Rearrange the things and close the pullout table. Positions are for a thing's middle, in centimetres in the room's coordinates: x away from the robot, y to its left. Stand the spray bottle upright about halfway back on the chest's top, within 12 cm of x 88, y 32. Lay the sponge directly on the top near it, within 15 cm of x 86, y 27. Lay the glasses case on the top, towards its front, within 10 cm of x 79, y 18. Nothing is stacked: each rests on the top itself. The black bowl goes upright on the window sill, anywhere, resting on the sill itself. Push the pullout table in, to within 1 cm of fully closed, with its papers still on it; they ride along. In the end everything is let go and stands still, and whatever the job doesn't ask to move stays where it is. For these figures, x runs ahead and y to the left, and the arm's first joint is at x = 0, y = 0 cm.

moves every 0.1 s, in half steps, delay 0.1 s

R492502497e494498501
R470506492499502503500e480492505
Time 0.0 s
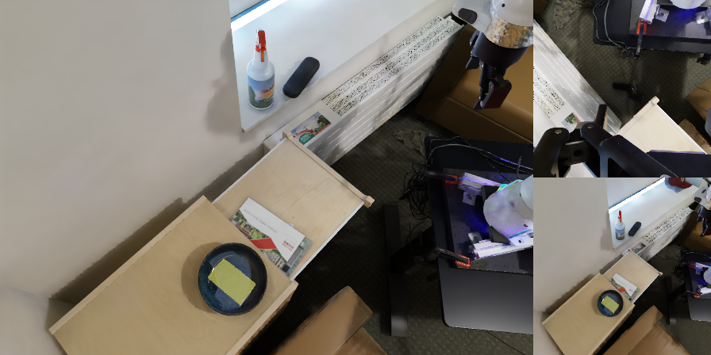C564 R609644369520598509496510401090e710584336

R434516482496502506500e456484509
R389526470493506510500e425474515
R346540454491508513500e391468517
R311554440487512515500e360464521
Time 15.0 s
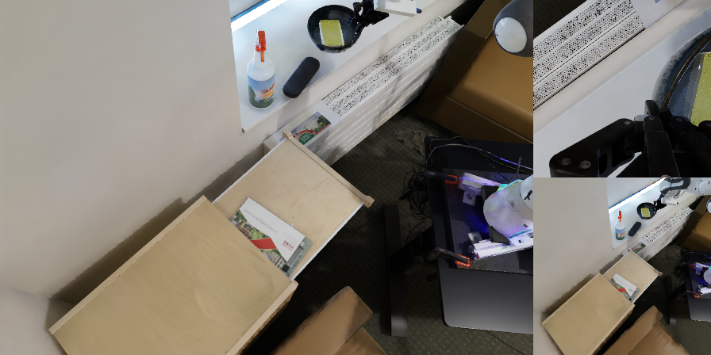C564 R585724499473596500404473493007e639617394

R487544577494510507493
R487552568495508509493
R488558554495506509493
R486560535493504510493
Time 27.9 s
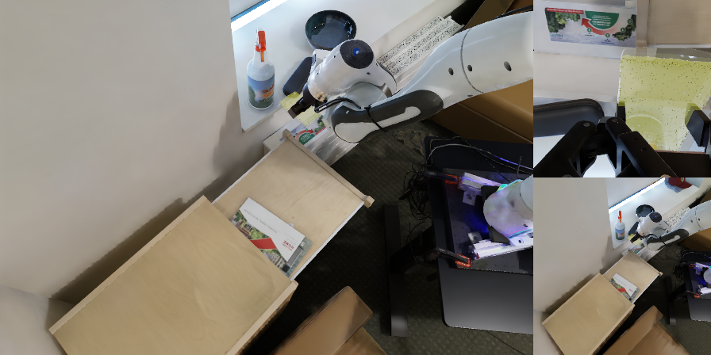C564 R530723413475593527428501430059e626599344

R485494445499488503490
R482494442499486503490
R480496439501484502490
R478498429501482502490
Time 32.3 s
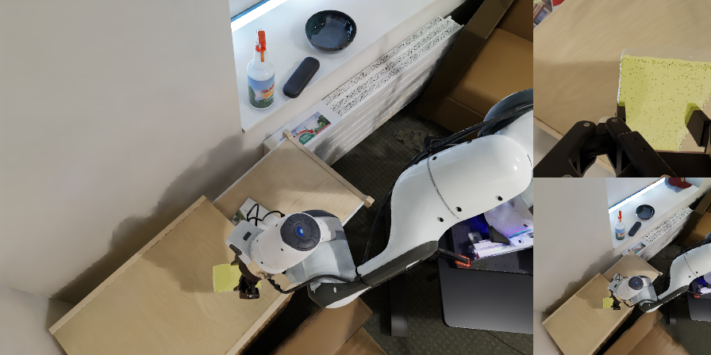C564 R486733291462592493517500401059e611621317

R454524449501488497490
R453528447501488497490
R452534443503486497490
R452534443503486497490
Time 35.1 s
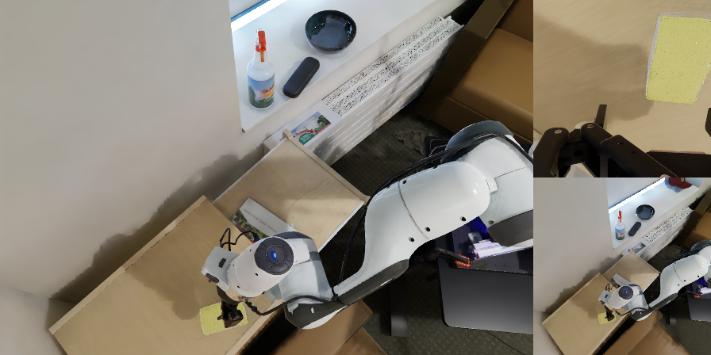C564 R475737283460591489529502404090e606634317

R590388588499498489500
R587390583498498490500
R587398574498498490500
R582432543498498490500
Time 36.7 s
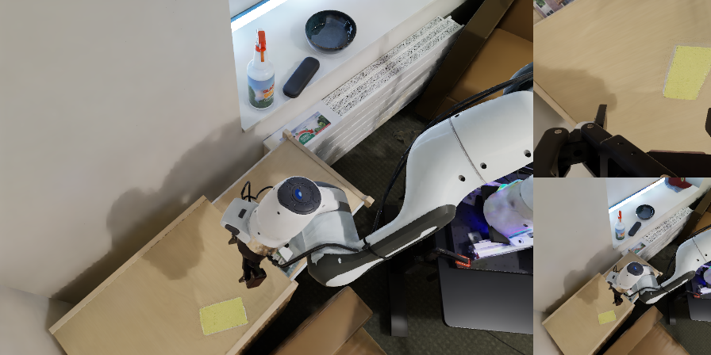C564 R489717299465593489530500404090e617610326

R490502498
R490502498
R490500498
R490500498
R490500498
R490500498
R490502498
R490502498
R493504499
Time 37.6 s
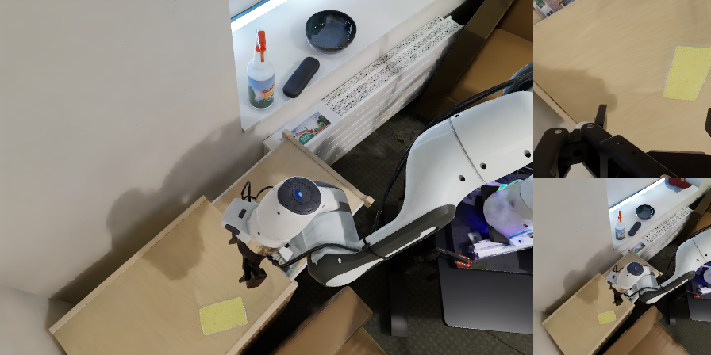C564 R488717299465593489530500404090e616610326

R493504499
R496504500
hold
hold
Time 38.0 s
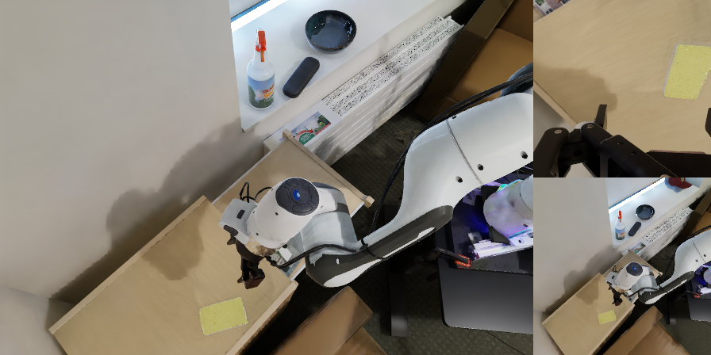C564 R487717298465593489530500404090e616611326

hold
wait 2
R513498529502496499500
R524498557504494498500
R536500582503490497500
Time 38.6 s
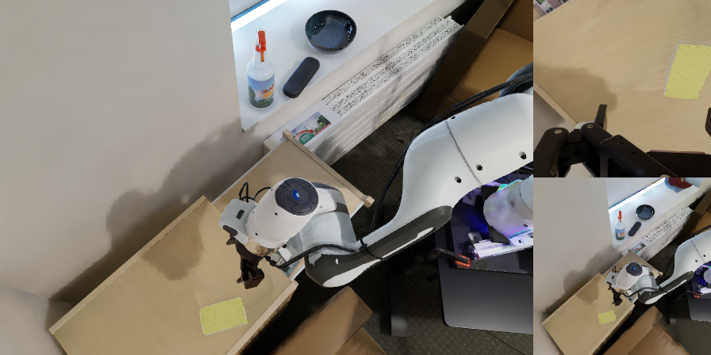C564 R487718300465593489531500405090e616611327

R548498599502490495500
R558492601501488493500
R555486571500492496500
R561484564500490496500
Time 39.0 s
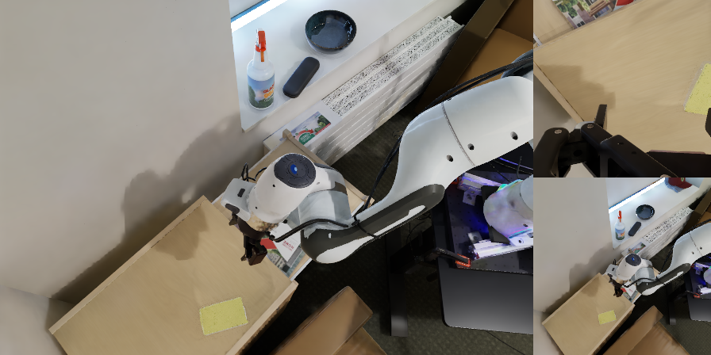C564 R489719315467594490535502406090e616609332

R564486563501490493500
R569488574501488493500
R561488560499490494500
R563488565499490494500
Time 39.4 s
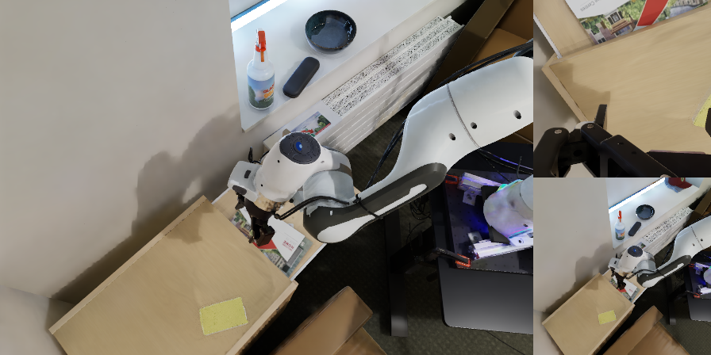C564 R494719325469594490539503408090e619606337

R565486569500490491500
R569488578500488491500
R563486559500490491500
R564486561500490491500
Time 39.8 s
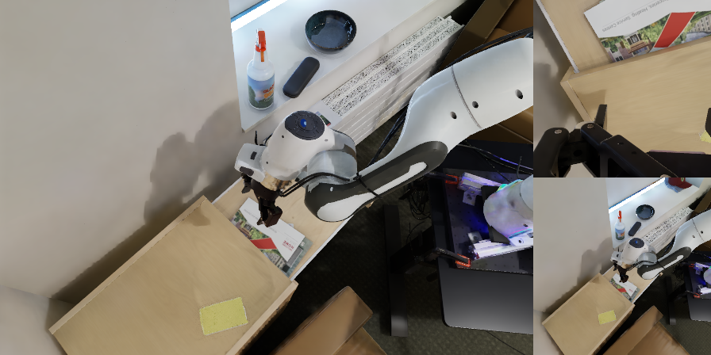C564 R498719337471595489544503410090e621603342

R564486563500490491500
R569488572500488491500
R562488557501490493500
R564486561501490493500
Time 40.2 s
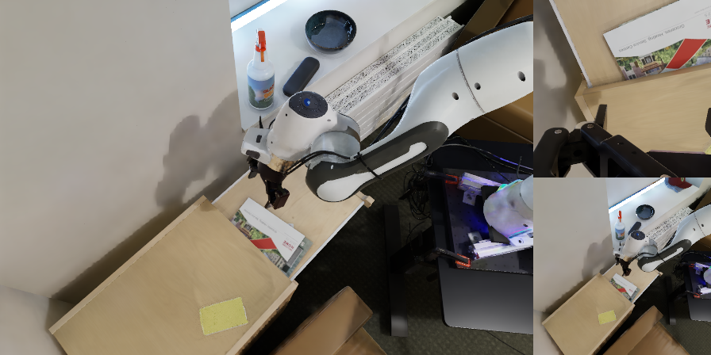C564 R503719348474596490548504412090e623602346

R564486563500490491500
R568486570500488491500
R559486556498490492500
R560486558498490492500
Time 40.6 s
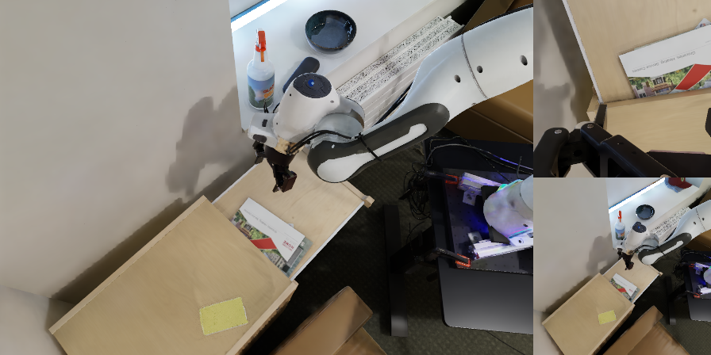C564 R507719359476597490552504415090e625600350

R561486560498490492500
R565488569500488491500
R558486553499490494500
R557486557499490494500
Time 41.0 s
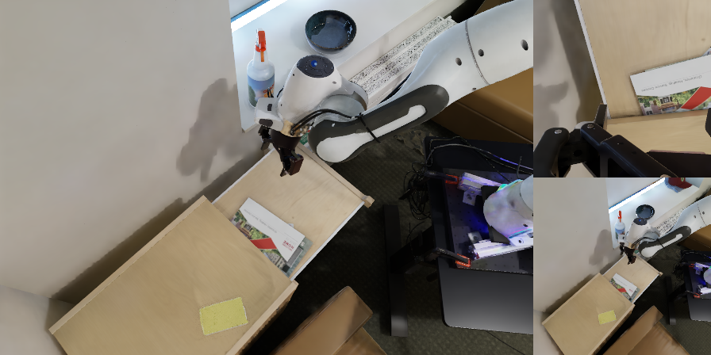C564 R512719370479597490556504417090e627599353

R561486560501490493500
R563486570501488493500
R556486553501492493500
R558488559501492493500
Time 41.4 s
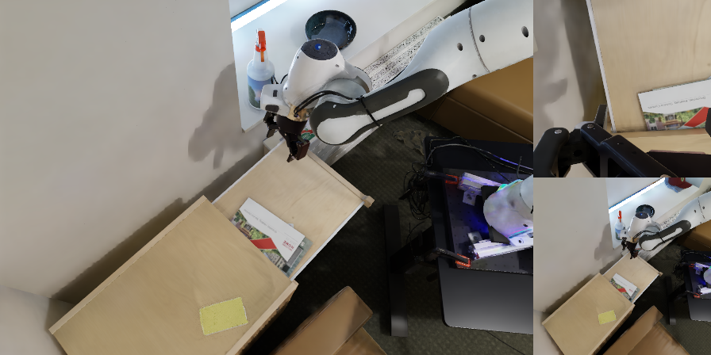C564 R516719380482598490560504420090e629599357

R560488563501490493500
R563488574503488492500
R555486561501490493500
R555486565503490492500
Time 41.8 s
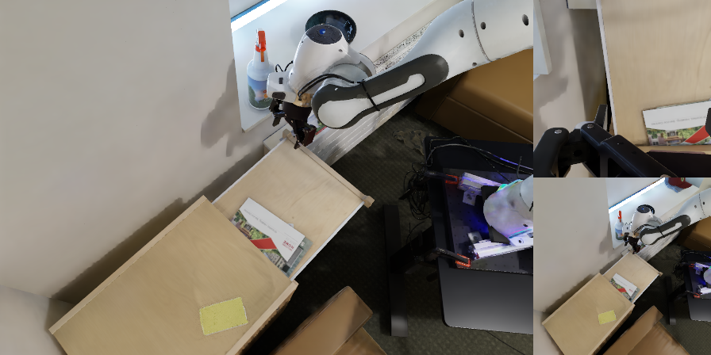C564 R521719390484598491564503423090e630599360

R554486568503490492500
R556486578503488492500
R547484564503490492500
R547486568503490492500
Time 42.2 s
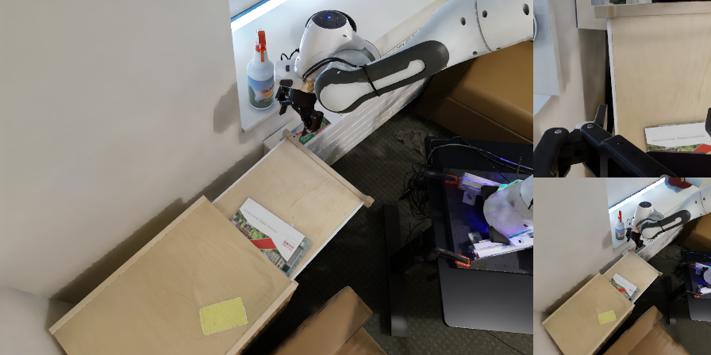C564 R527719400486599491567503426090e632598363

R547486573505490491500
R550488585505488491500
R541490569505490491500
R539494574505490491500
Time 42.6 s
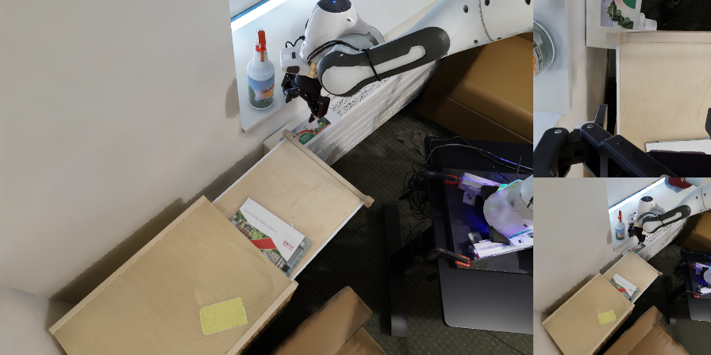C564 R532718411488599491570502429090e633599366

R534498579504488489500
R535502590504486489500
R528504575505490491500
R525508581505490491500
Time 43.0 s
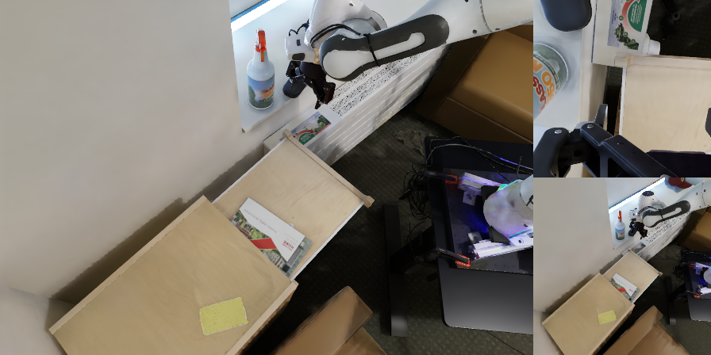C564 R536717421491599492574502432090e633600369

R522510585505488491500
R520510595507488490500
R517508578505490491500
R514508582505490491500
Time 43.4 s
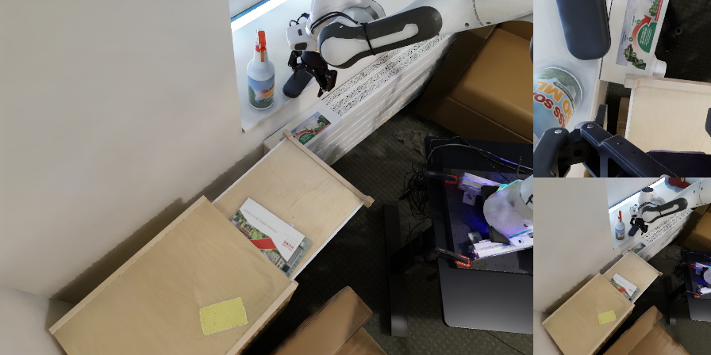C564 R538719433493600494577502436090e632603373

R509510586505488491500
R508512598505488491500
R507510581505490491500
R504514584505490491500
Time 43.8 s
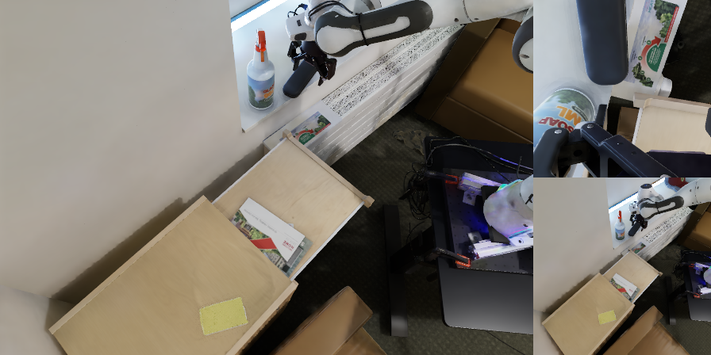C564 R538720444495600496580502440090e630609378

R500514581505490491500
R498512580505490491500
R498512576506492493500
R501510564504494494500
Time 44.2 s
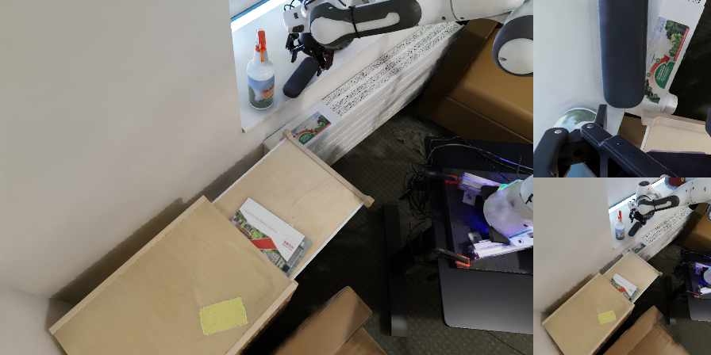C564 R537721453496600497583501444090e627615382

R501508555504496494500
R504506547503496492500
R504504542503496492500
R507504539504496494500
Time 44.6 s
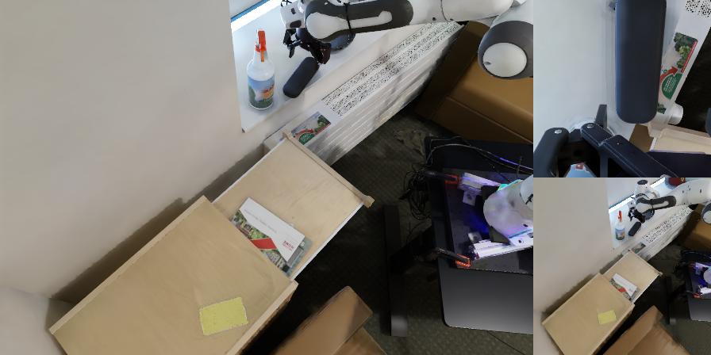C564 R536723459497600498584501446090e625620385

R506504537504496494500
R510504535504498494500
R512502534502498495500
R512502530502498495500
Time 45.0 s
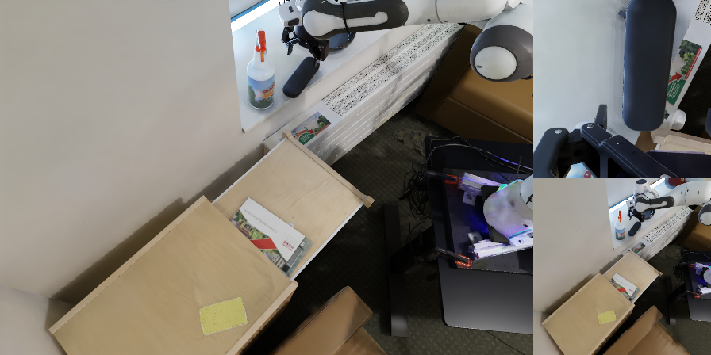C564 R535723462498600499585502447090e624624387

R512500525502498495500
R513500518502500495500
R514498516501500493500
R515498513501500493500
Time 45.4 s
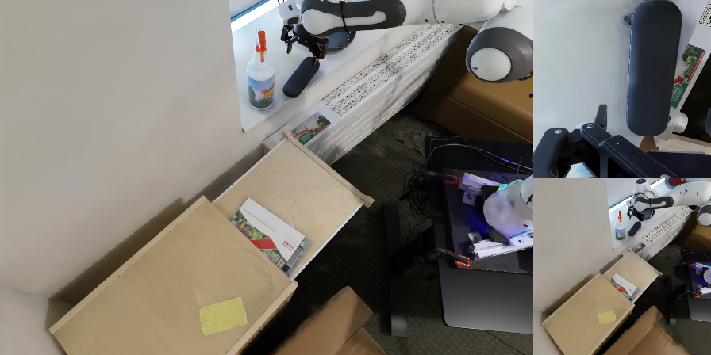C564 R535724464497600499585502447090e624625388

R515498513502500495500
R511500510
R510500507
R505500502
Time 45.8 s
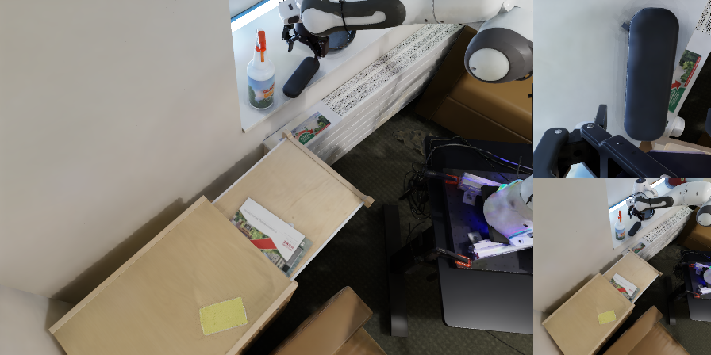C564 R536724465500600500585500448090e624626388

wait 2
R498500496
R498500496
R498500496
R498500496
hold
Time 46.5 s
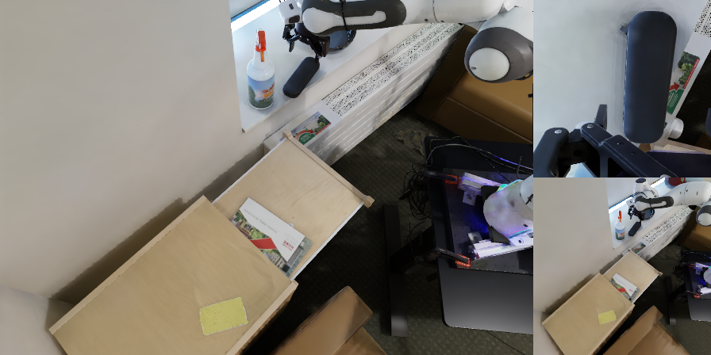C564 R537724465500600500585500448090e624626388

hold
hold
hold
hold
